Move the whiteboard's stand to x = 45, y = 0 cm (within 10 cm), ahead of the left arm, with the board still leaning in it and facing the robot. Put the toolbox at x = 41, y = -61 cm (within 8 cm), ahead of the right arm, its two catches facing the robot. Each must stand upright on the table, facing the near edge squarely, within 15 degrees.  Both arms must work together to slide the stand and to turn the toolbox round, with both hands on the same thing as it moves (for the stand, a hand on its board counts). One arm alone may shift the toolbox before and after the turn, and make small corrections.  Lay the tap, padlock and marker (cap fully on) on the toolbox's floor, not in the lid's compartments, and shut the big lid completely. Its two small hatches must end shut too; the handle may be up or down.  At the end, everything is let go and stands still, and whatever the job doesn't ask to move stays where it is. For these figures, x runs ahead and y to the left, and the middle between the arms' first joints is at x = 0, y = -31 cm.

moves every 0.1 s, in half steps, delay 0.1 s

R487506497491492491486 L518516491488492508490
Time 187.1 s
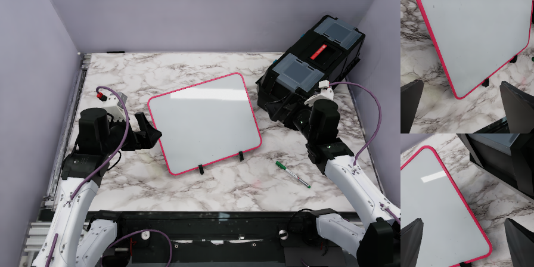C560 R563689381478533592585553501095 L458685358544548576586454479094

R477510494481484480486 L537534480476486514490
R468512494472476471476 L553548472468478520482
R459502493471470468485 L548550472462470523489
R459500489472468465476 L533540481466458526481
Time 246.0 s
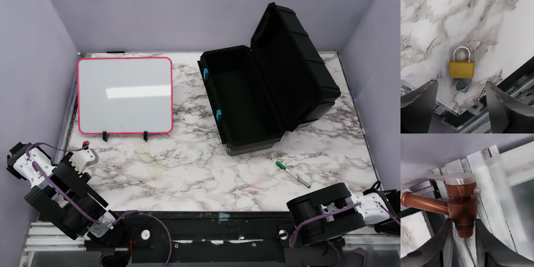C560 R647731296569570481467507406026 L397726330529592525567499426059

R503498505
R502498504
R502498504
R502498504
R501498502
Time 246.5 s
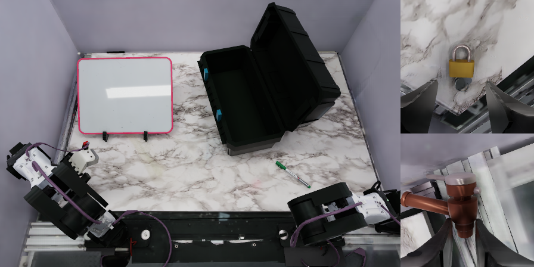C560 R647731296569570481467507406026 L397726330529593525567499426059

R499498503
hold
hold
hold
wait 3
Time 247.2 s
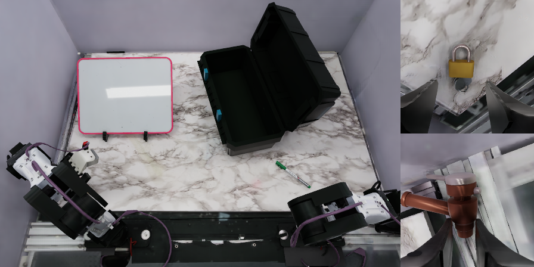C560 R647731297569570481467507406026 L397726330529593525567499426059

hold
R488472508502494499490 L499512503500502500500
R476446514502486499490 L500524504500506500500
R468424520501480497490 L501532506500508500500
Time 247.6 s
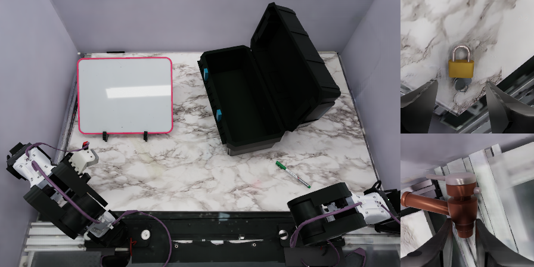C560 R644728298568572484470507405026 L398727330530592524567497426059

R467408527499474494490 L500534504501508502500
R462412532496468495490 L498530505502506504500
R457430530494468501490 L496526506504504503500
R448442535492462502490 L496526506
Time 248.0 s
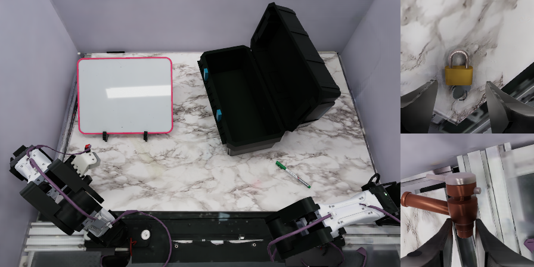C560 R640716303571570495484509402026 L398731330531592523566497425059

R445444538491458500490 L498528505
R458456532493466499490 L499522507
R460452535494464496490 L499518507
R460450537493462495490 L497516508
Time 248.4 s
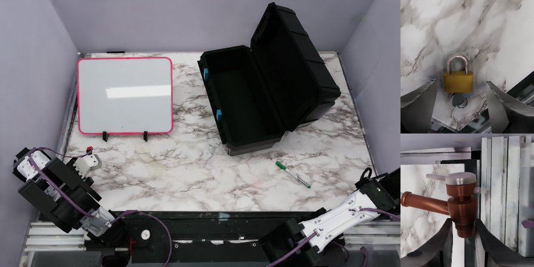C560 R631709309569572508506506400026 L398734330531592523565497424059

R468456531495468494490 L501514506
R468448534496466491490 L502512504
R466444535496466491490 L502508504
R474452528496472491490 L500506504
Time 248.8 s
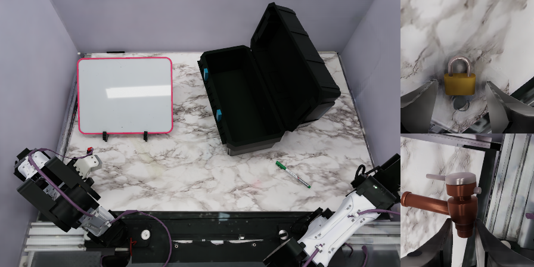C560 R623703316565573522529504404026 L397735330531592523565498424059

R469448533497468490490 L502506504
R468448531497470488490 L502504504
R477454525497476488490 L504504503
R469448533501472488490 L502502504501500502460
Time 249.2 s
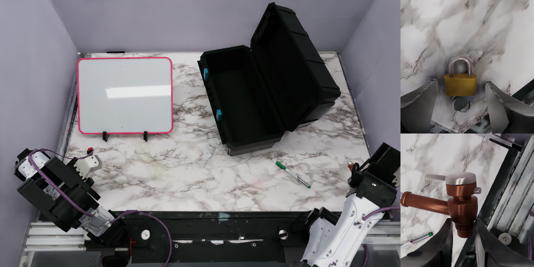C560 R616698322559573534548502412026 L397736330530592524565498424059

R468452529500474491490 L501502502501500502460
R477462522500482491490 L501500502501500502460
R469458528503476492490 L501498502500500500466
R464460527505476491490 L501498502500500500466
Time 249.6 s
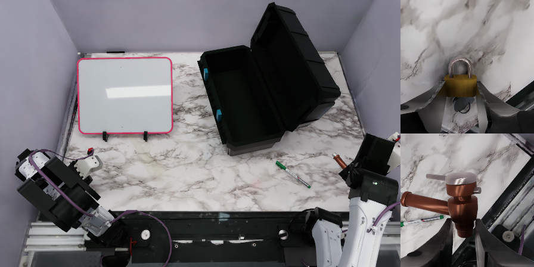C560 R610693326553573543562501422025 L397736330530592524565498424035

R473464522504482489490 L501498502501500502466
R463462529506476490490
R462464527506476490490
R446460531507468492490
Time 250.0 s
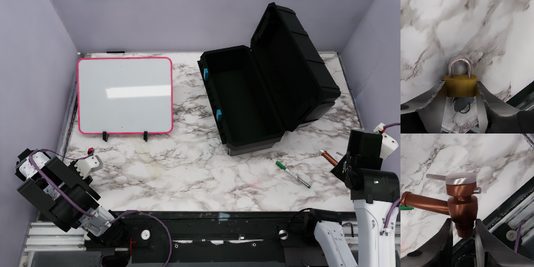C560 R601690329544574552577500436025 L398736330530592524565498424035

R436458538510462493490
R464466527510480493490
R465468528512480492490
R458466532513478494490
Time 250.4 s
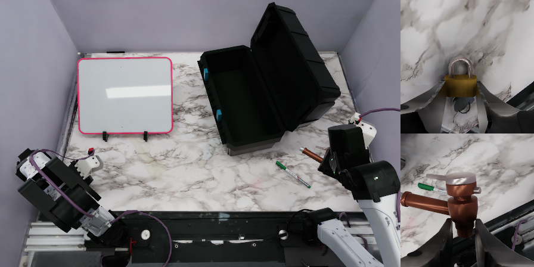C560 R590686333530574561590500456025 L398736330530592524564499424035

R468468529513482494490
R455464535513478496490
R452464539513474496490
R460466535516480497490
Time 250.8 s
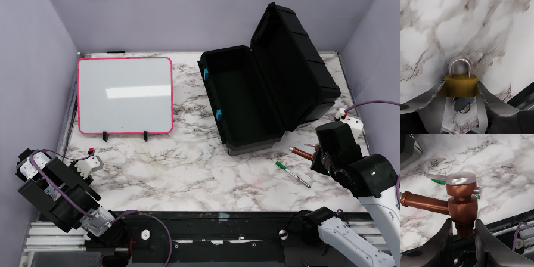C560 R582684335520574565596499472025 L398736330530592524564499424035

R450464544514476497490
R444462550515472499490
R445462551515474499490
R434458561520470504490
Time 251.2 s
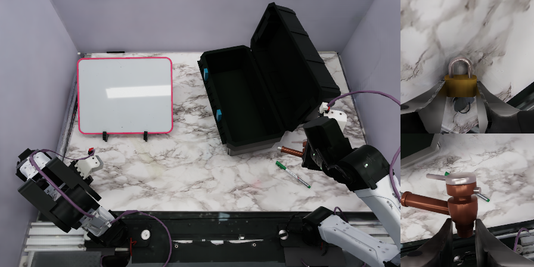C560 R573682340510574566599497488025 L398736330530592524565499424035

R429464568518470505490
R421462575518468505490
R436462565518476505490
R437464571519480506490
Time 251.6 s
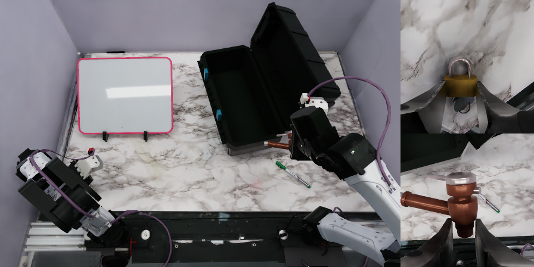C560 R564681347502574567600496502025 L398736330530592524565499424035

R438464577517484507490
R430464590517484507490
R440466581517488507490
R443470584519492506490
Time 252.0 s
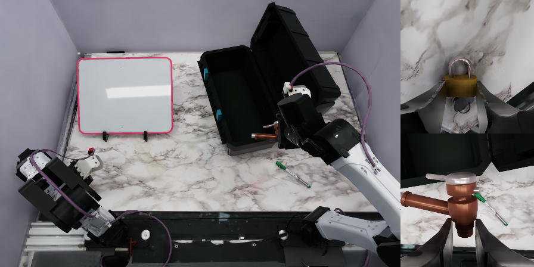C560 R557680355497575566600496509025 L398736330530592524565499424035

R447468586520496508490
R442466600520498508490
R450468589518500509490
R456470591518502509490
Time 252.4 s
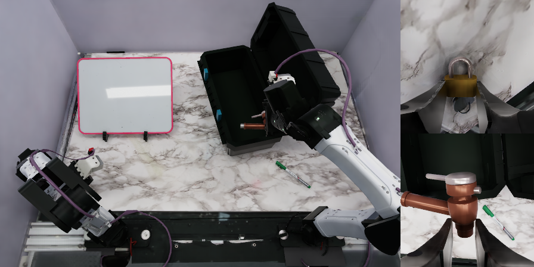C560 R549681364495575566599496511025 L398736330530592524565499424035

R456470593518502509490
R453470603519504506490
R463472592519504506490
R468478594517506507490
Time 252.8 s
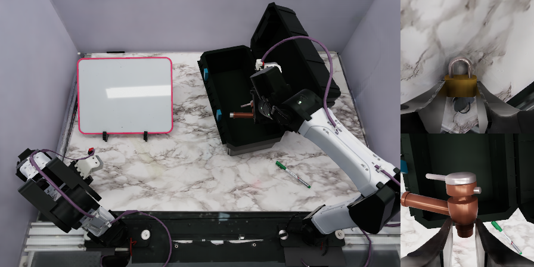C560 R542681375495575566599497512025 L398736330530592524565499424035

R474478597517510507490
R472478612517512507490
R477480598517512507490
R485488596517514507490
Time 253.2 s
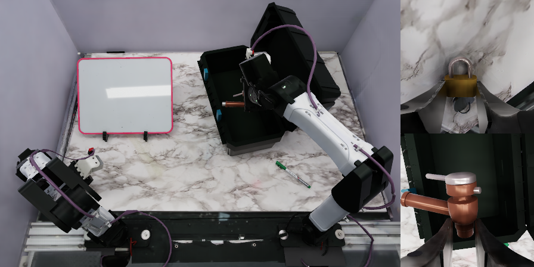C560 R537683386496575566600497509025 L398736330530592524565499424035

R492488597515518508490
R490488612518522509490
R493486599518520509490
R500496596515522508490
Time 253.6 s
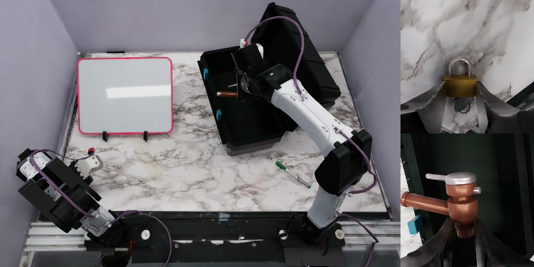C560 R534686397499575566600498505025 L398736330530592524565499424035

R507496597515526508490
R510496611517530507490
R515496593516528505490
R519506589513528503490
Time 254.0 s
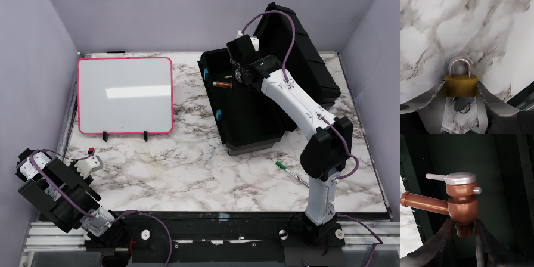C560 R532690409502574567600501497025 L398736330529592524565499424035

R521506588511530504490
R519504602513532503490
R524502586513530503490
R529522573509528500490
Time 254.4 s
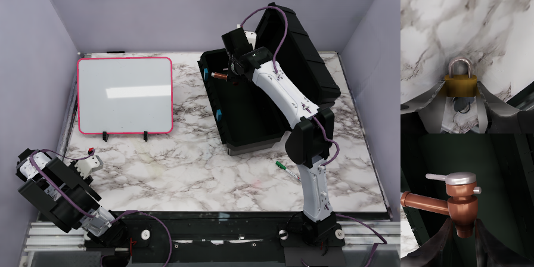C560 R531695421506574567599503487025 L398736330530592524565499424035

R531534563508524498490
R525538573511524499490
R525528565511522499490
R526536557513518500490
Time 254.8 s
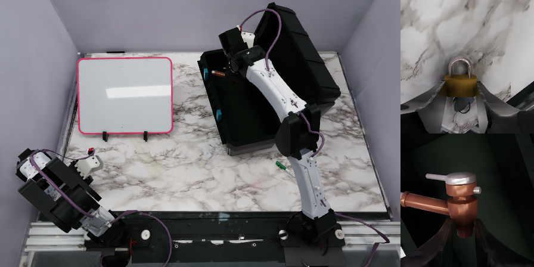C560 R531704428511575565598502481025 L398736330530592524565499424035

R527542547513516498490
R527546545515514499490
R523530547518512500490
R520530550519512502490
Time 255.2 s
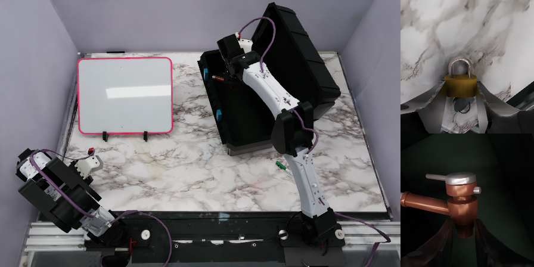C560 R532714429513577563598501479025 L398736330530592524565499424035

R521530548518512500490
R520530546518512500490
R522530540515510499490
R523524538515510499490
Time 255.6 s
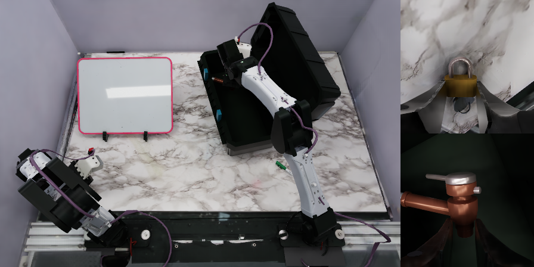C560 R531721431512576564598502479025 L398736330530592524565499424035

R523514538515510499490
R522508536515510499490
R522508536515510499490
R523510533513510498490
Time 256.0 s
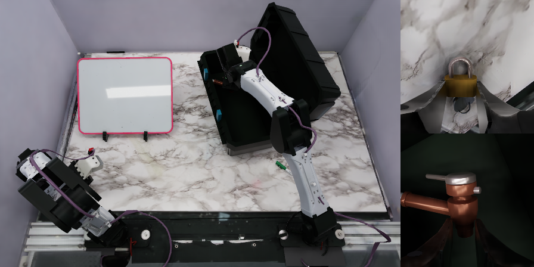C560 R531724433512575565598503478025 L398736330530592524565499424035

R524512531513510498490
R526510530513510498490
R525500528513510498490
R525492528513510498490
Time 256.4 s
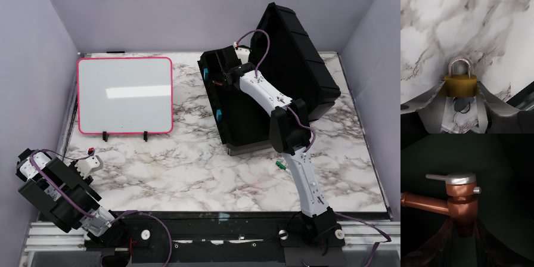C560 R531727433512575564598502478025 L398736330530592524565499424035

R525490528513510498490
R525490528513510498490
R525488528513510498490
R524490526513508498490
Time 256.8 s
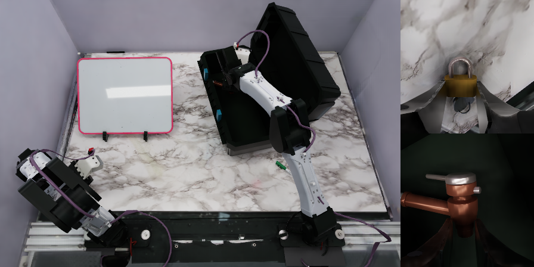C560 R532727434513574565597503477025 L398736330530592524565499424035

R518492518510506497490
R509496509506504499490
R498494501
R493492499
